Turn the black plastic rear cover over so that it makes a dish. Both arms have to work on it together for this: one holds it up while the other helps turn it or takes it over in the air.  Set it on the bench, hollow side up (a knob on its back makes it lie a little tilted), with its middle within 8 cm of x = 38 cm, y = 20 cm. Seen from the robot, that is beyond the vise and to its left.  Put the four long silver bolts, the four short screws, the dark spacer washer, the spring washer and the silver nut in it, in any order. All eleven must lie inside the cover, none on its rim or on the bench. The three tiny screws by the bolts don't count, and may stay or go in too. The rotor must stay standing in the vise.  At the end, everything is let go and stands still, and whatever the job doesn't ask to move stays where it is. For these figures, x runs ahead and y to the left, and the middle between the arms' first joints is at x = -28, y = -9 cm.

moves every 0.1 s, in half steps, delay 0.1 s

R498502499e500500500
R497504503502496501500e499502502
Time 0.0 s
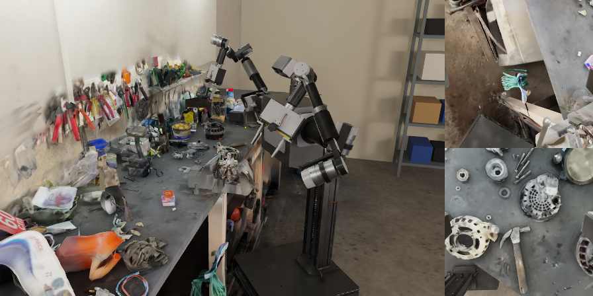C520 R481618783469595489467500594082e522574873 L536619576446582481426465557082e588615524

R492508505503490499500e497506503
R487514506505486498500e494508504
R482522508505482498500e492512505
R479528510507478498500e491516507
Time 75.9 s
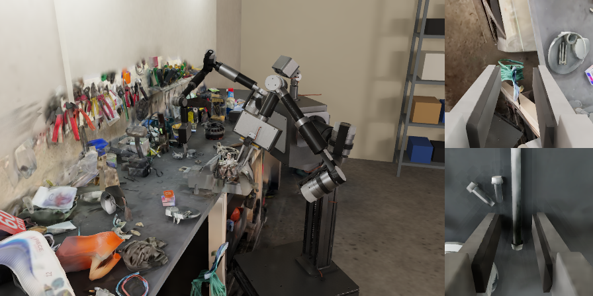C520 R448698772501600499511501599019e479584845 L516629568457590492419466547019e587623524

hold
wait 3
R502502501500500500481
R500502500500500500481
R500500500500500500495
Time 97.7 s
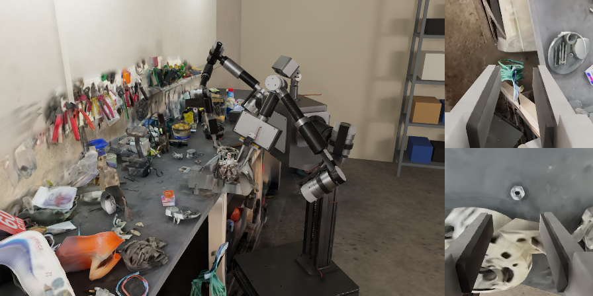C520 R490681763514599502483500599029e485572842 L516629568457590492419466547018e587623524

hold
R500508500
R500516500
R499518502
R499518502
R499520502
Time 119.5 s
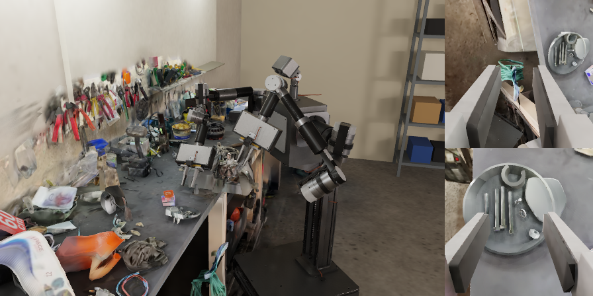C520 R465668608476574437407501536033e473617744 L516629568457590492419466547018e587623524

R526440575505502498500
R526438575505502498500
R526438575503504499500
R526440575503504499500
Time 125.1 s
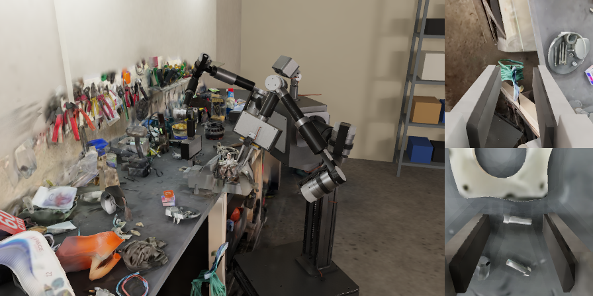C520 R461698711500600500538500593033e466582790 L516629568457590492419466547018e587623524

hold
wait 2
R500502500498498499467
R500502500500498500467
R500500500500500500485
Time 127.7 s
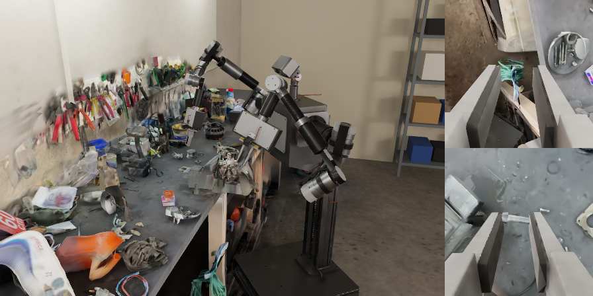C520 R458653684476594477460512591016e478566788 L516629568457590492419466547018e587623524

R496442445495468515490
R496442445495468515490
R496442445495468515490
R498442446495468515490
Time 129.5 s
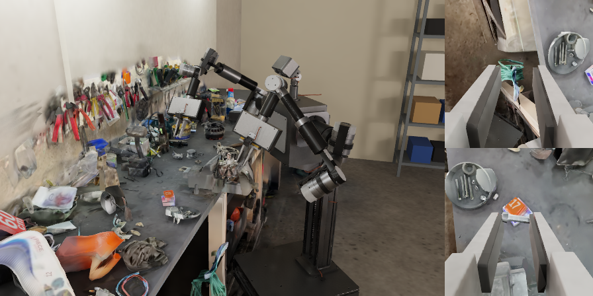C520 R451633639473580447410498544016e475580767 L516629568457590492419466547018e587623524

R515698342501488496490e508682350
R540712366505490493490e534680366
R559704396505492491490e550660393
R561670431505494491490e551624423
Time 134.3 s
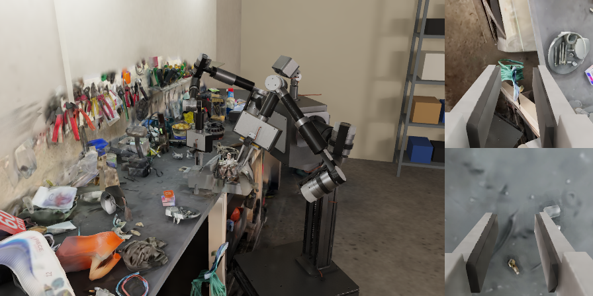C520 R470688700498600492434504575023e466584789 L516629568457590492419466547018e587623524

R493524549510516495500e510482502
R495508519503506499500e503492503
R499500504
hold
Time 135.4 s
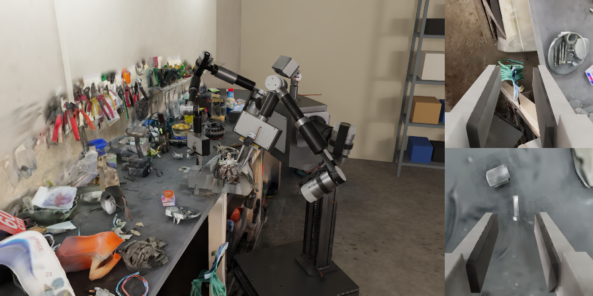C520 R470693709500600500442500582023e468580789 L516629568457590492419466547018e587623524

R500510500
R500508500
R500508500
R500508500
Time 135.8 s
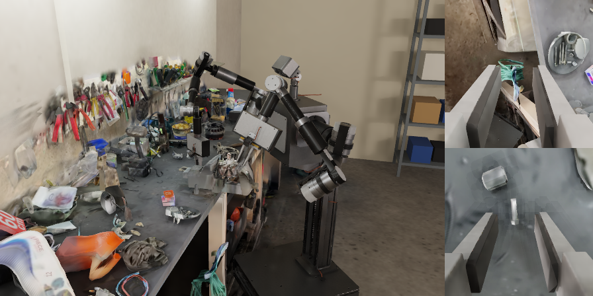C520 R469695709500600500442500582023e467581789 L516629568457590492419466547018e587623524

R500506500
R500506500
R500506500
R500506500
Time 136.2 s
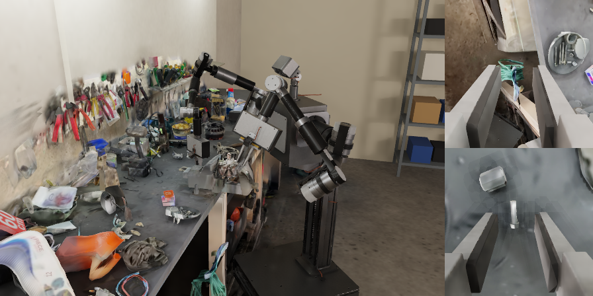C520 R469696709500600500442500582023e467581789 L516629568457590492419466547018e587623524

R500504500
R500504500
R500506500
R500506500
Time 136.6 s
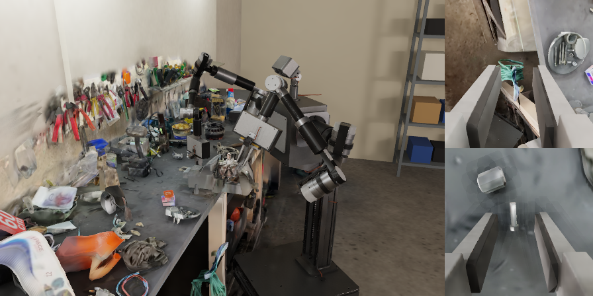C520 R469697709500600500442500582023e467582789 L516629568457590492419466547018e587623524

R500506500
R500504500
R502504501
R500504500
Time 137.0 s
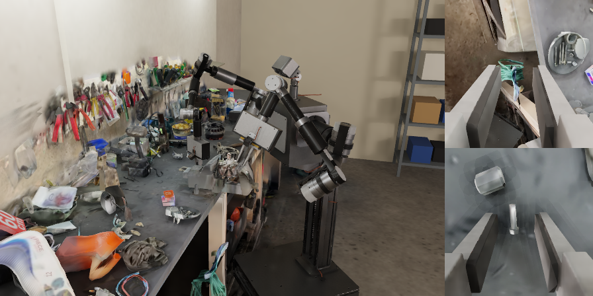C520 R469698709500600500442500582023e467582788 L516629568457590492419466547018e587623524

hold
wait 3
R500502500501500498477
R500502500500500500477
R502500501
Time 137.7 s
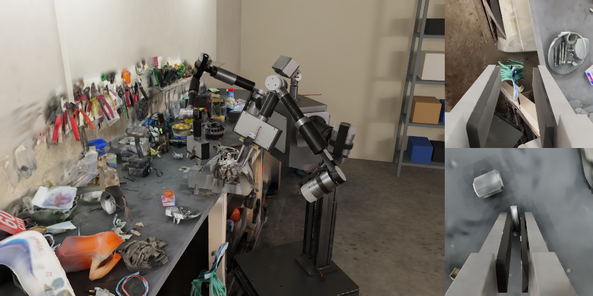C520 R469698709500600500443500582005e467582788 L516629568457590492419466547018e587623524

R501496503
hold
hold
hold
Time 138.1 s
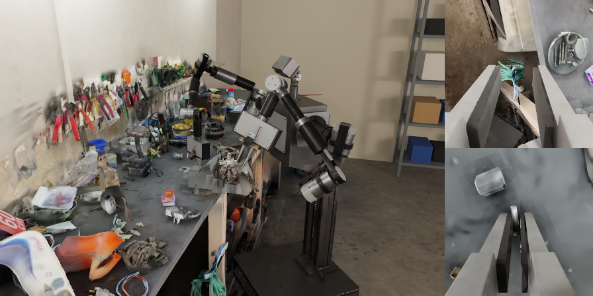C520 R469698709500600500442500582005e467582789 L516629568457590492419466547018e587623524

R500476500
R500452500
R492424480491492507496
R490406462482484515496
R485406441479482518496
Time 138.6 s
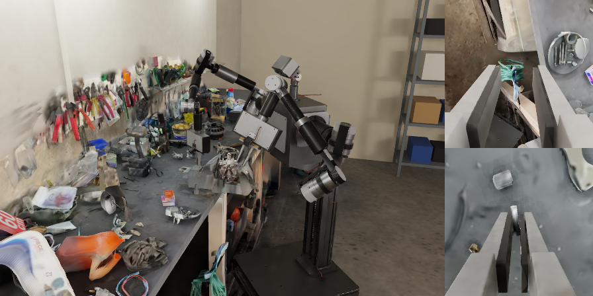C520 R469687707497600496439501579005e469577791 L516629568457590492419466547018e587623524

R480416427481482518496
R480426416481482518496
R479434411481482518496
R480438410481482518496
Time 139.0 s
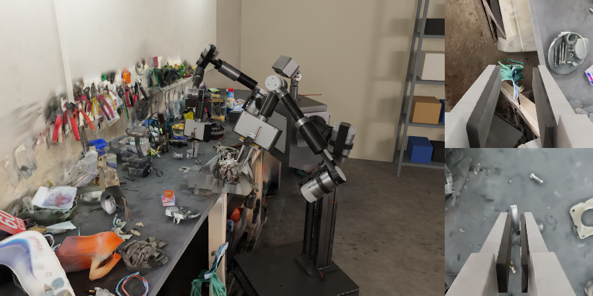C520 R465670692486597480429504570005e474571791 L516629568457590492419466547018e587623524

R480438410481482517496
R480438410481482517496
R478440407479482518496
R480440408479480518496
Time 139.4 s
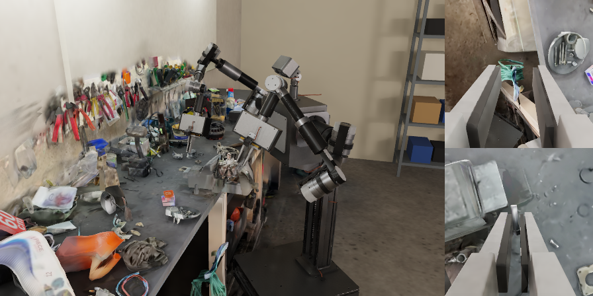C520 R460657672477590464419503559005e475569786 L516629568457590492419466547018e587623524

R480440410481480517496
R489466449490490509496
R498492487
hold
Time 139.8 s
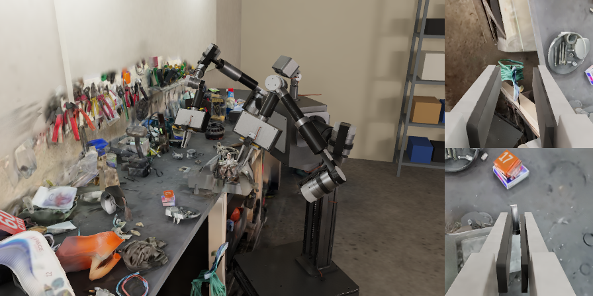C520 R457647658473583451413501550005e476570782 L516629568457590492419466547018e587623524

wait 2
R498502489499498502496e496506492
R494506453496494505496e490524469
R490514409494488506496e481552436
R493524374493484508496e478580409
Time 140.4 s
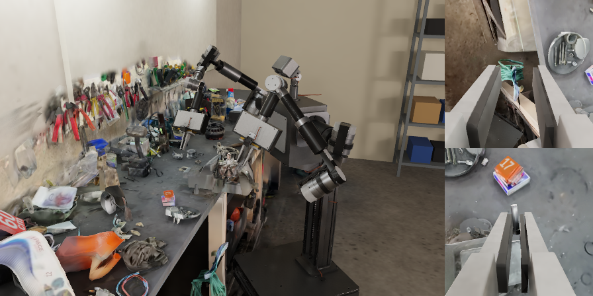C520 R455648652472582450412499547005e474574777 L516629568457590492419466547018e587623524

R496540354491484507496e481604389
R504558344490484505496e492624380
R505576351491488501496e508636379
R512596366494492498496e523638383
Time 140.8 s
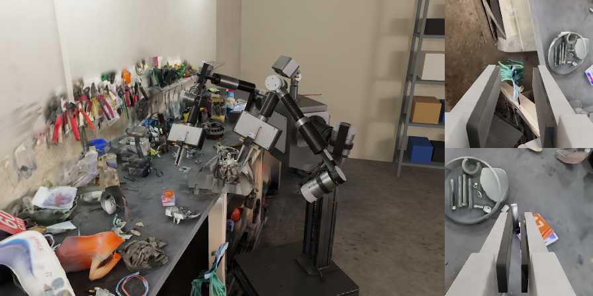C520 R453657622473576441407496537005e472595755 L516629568457590492419466547018e587623524

R521612389499496496496e539634393
R529622415503498492496e548622409
R535618440505498491496e549600429
R531596462505498491496e544572448
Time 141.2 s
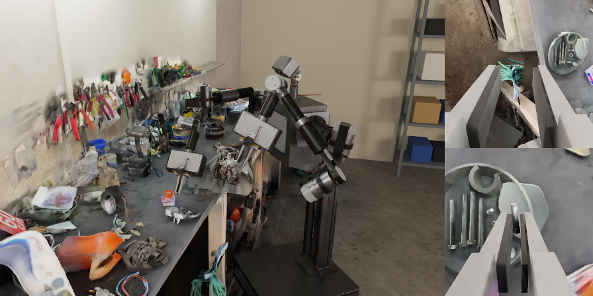C520 R456679600477577440406498535005e479620735 L516629568457590492419466547018e587623524

R525560479503500492496e530542470
R512526491e513518488
R503506497
hold
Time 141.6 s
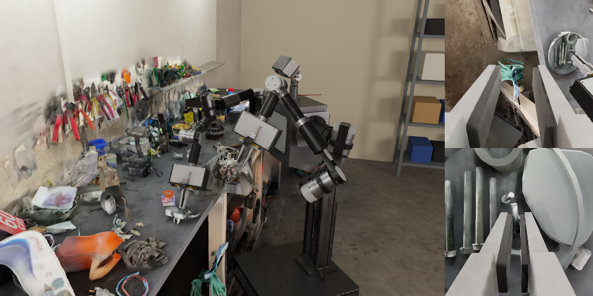C520 R459690597480579442406501534005e484629729 L516629568457590492419466547018e587623524

hold
hold
R500500500500500500516
R500500500500500500516
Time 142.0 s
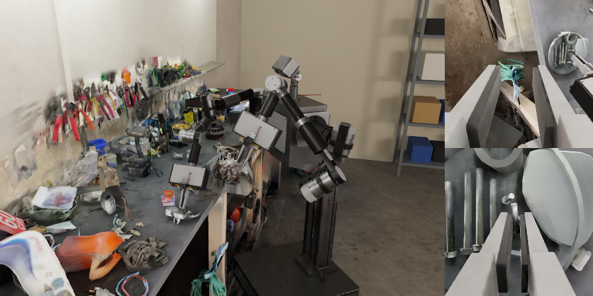C520 R459690597480579442406501534009e484629729 L516629568457590492419466547018e587623524

R500500500500500500506
hold
hold
hold
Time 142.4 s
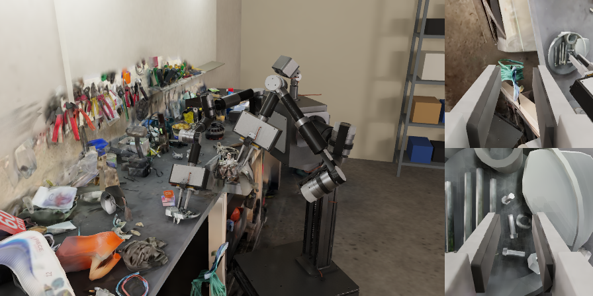C520 R459690597480579442406501534020e484629730 L516629568457590492419466547018e587623524

R503478510
R506456519
R503434544
R501422566502504501500
R495420579
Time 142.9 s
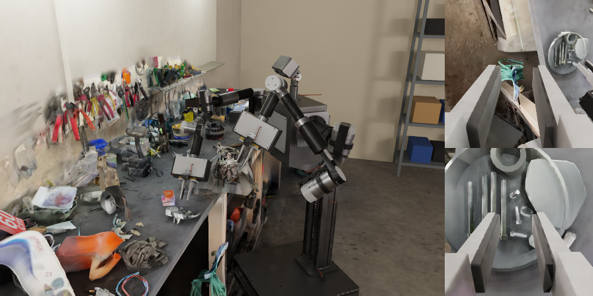C520 R462680603480579442406501535020e479624736 L516629568457590492419466547018e587623524

R496422582501504503500
R492428586
R494428587500504500500e462462576
R493428589
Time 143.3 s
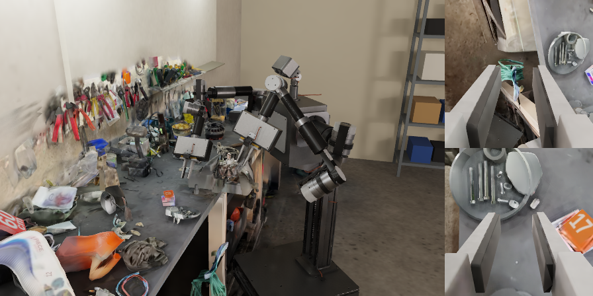C520 R461665620478580444407500537020e469613751 L516629568457590492419466547018e587623524

R496428586500504500500
R494428587502506501500
R494428587
R495428585500504500500
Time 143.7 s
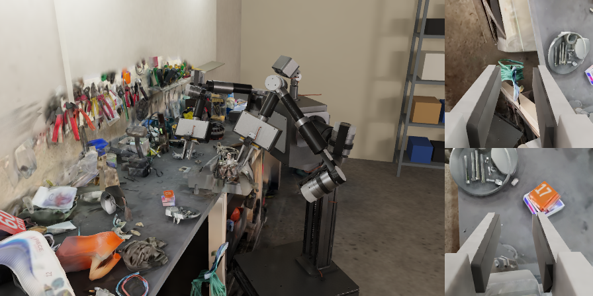C520 R461650639477581446408500540020e464605766 L516629568457590492419466547018e587623524

R496428588
R496428586502504501500
R495430585502506501500
R497456550
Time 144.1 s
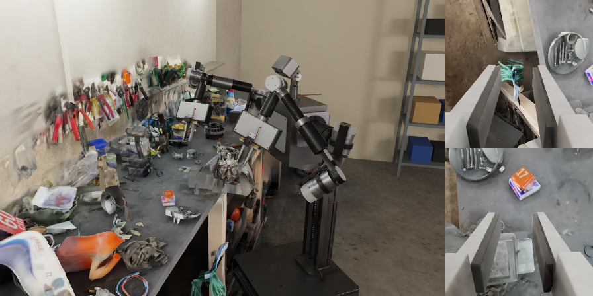C520 R461636657475581447409500542020e462597780 L516629568457590492419466547018e587623524

R497486514
hold
hold
R501510503503498499500e499502502
R504534506509492499500e501500498
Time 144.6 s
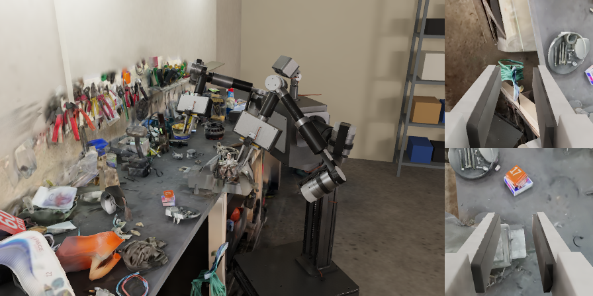C520 R460632661475581448410500543020e462594784 L516629568457590492419466547018e587623524

R504566512519484501500e502498494
R505592521527478501500e504496489
R506610530532474499500e505494487
R502622541536470496500e505492485
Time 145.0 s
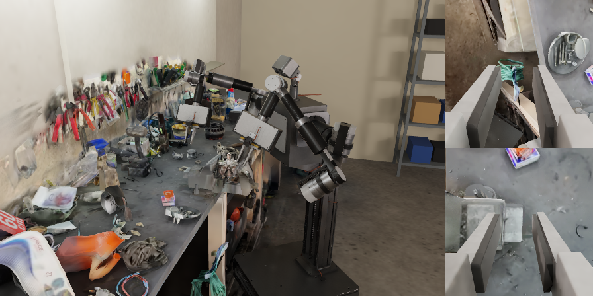C520 R462647665482589458405494530020e462594783 L516629568457590492419466547018e587623524

R496626552537470497500e506492483
R491620559536470496500e507490481
R488610564534470493500e509488482
R481598565530472494500e508488484
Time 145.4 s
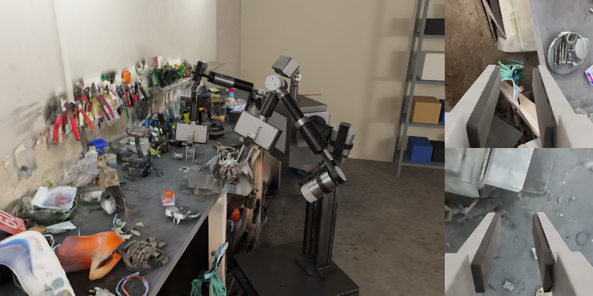C520 R461673676493598479400493505020e464592780 L516629568457590492419466547018e587623524

R479584565525476494500e507488486
R476568559521480495500e507488486
R478550549517484495500e507490488
R480534537512488496500e505492491
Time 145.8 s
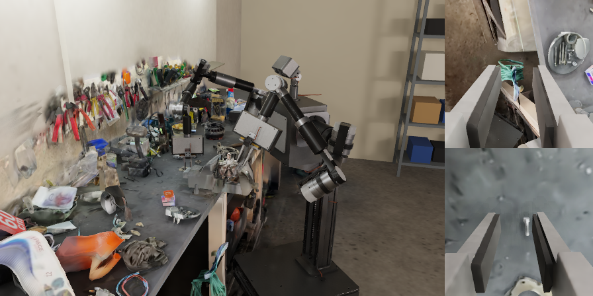C520 R457689688500600496401499486020e465590777 L516629568457590492419466547018e587623524

R488520521507492498500e504496495
R495508509e501498498
hold
hold
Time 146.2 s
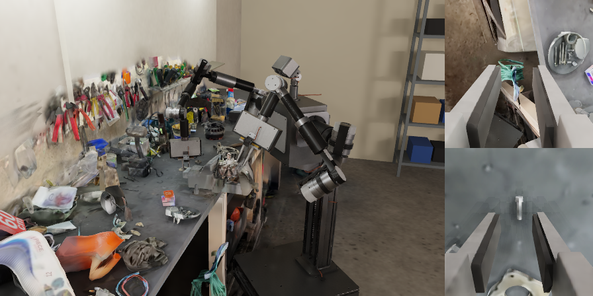C520 R455693692501600500402501481020e466589776 L516629568457590492419466547018e587623524

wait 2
R497504497
R495508496
R497506497
R499506497
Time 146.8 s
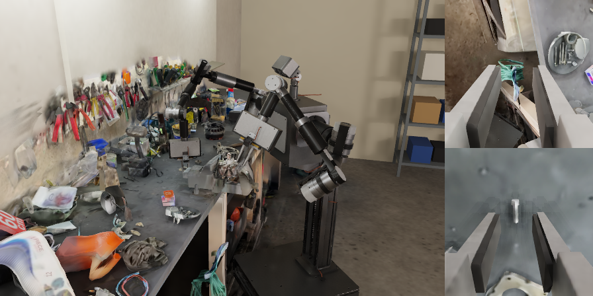C520 R455693692501600500402501481020e466589775 L516629568457590492419466547018e587623524

R500508500
R500510500
R500510500
R500508500
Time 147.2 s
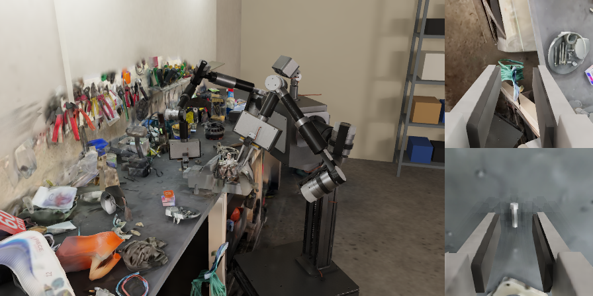C520 R455695692501600500402501481020e465590775 L516629568457590492419466547018e587623524

R500506500
R500506500
R502506501
R500506500
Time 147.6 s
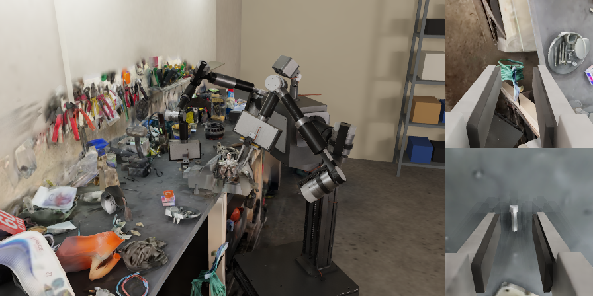C520 R455696692501600500402501481020e465591774 L516629568457590492419466547018e587623524

R500506500
R500504500
R500504500
R500506500
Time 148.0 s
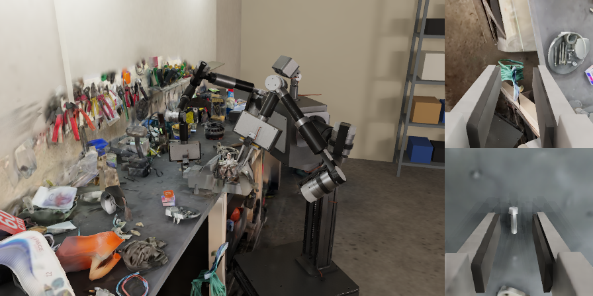C520 R455697692501600500402501481020e465592774 L516629568457590492419466547018e587623524

R500506500
R500506500
R500504500
R503504499
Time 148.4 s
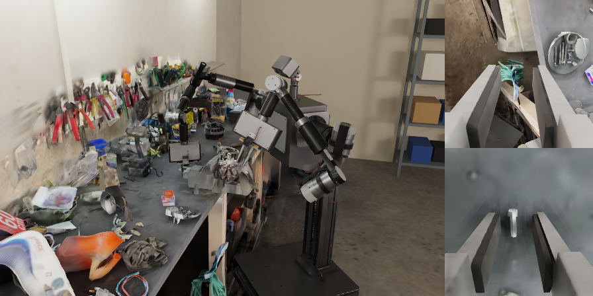C520 R454698692501600500402501481020e465592774 L516629568457590492419466547018e587623524

R503504499
hold
hold
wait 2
R500502500500502500480
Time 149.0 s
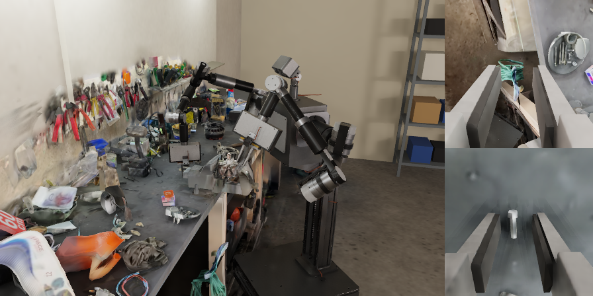C520 R455698691501600500402501481020e465592774 L516629568457590492419466547018e587623524

R500502500500502500480
hold
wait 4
R500476500
R500452500
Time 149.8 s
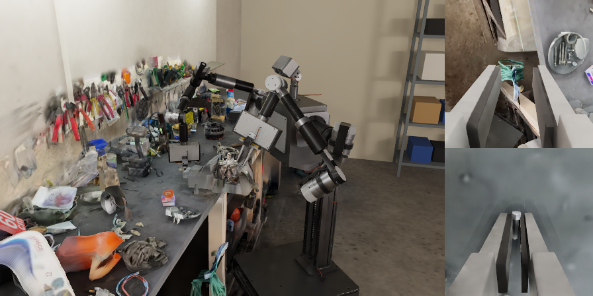C520 R454698691500600500402500482005e465591775 L516629568457590492419466547018e587623524

R499422491489510500496
R499400480480522503496
R498394470477526504496
R500398460477526504496
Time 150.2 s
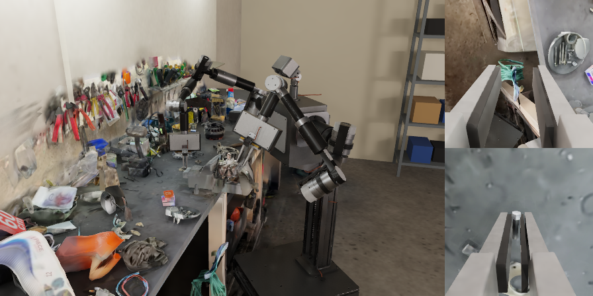C520 R455682689499600491400499492005e467584780 L516629568457590492419466547018e587623524

R500402453477526504496
R499404449476526506496
R501404445476526506496
R503404444477526504496
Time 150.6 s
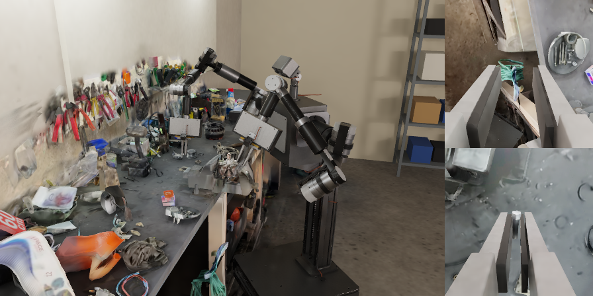C520 R455662678492597475401495513005e472574783 L516629568457590492419466547018e587623524

R503404444477526504496
R502406443477524504496
R502406443477524504496
R503406446477526504496
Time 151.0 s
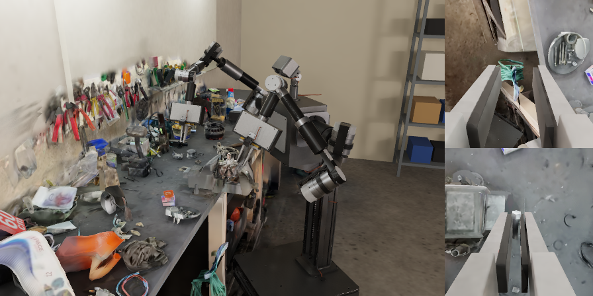C520 R455642666483591461406497533005e479566783 L516629568457590492419466547018e587623524

R503406444477526504496
R503406444477526504496
R503444467488514504496
R501484492
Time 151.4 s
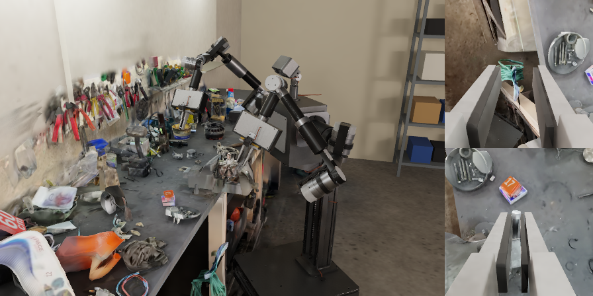C520 R456623655473583451414502550005e486559780 L516629568457590492419466547018e587623524

hold
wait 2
R498506489499498502496e494508494
R492522457499494504496e479530469
R485546418496488505496e463560438
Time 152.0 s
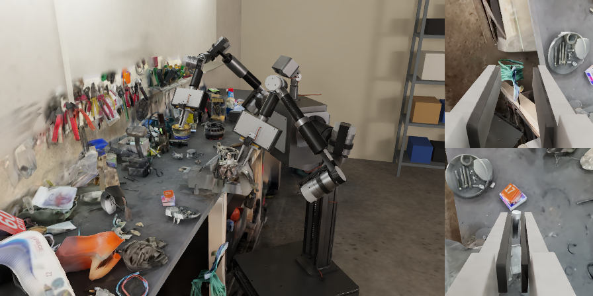C520 R454623652472582450413500550005e486560777 L516629568457590492419466547018e587623524

R487570384494484506496e453592413
R487594366494482506496e453620396
R496616354492482504496e463644384
R504638359493488502496e478662386
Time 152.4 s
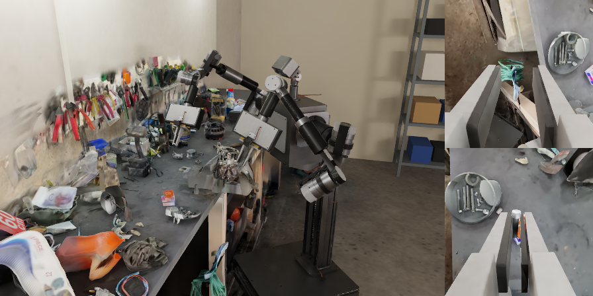C520 R450638628473578444408496539005e478580760 L516629568457590492419466547018e587623524

R512654373494492498496e497670390
R523662391496494494496e516664404
R530662417499496491496e529648419
R536648441501498492496e538622437
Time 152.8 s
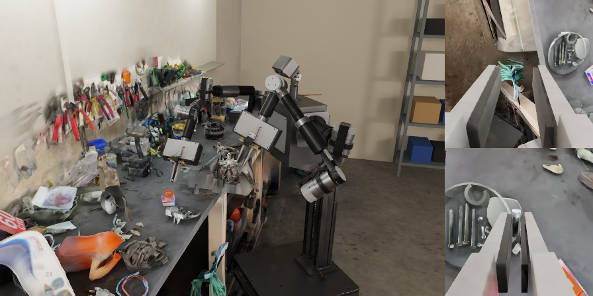C520 R451668604476576439406497534005e478612739 L516629568457590492419466547018e587623524

R533618463503500492496e535590455
R525574479502500494496e525554473
R512530491e510522489
R505506498
